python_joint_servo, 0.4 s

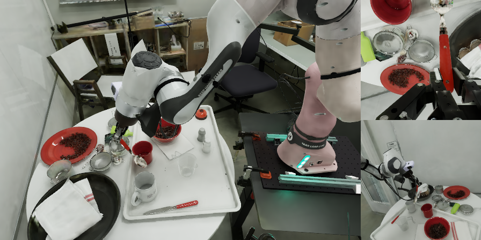R joints 3 24 5 -114 -24 160 35, 701 97 257, 43 -6 -90, 10 99 -2, 17. Camera 444 570 778, 6 -74 -67, -100 -8 0
arm.servo_j([0.050, 0.414, 0.093, -1.990, -0.419, 2.797, 0.603])
arm.gripper.move(0.017)

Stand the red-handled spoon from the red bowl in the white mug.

arm.servo_j([0.206, 0.358, -0.021, -2.049, -0.583, 2.881, 0.845])
arm.gripper.move(0.000)
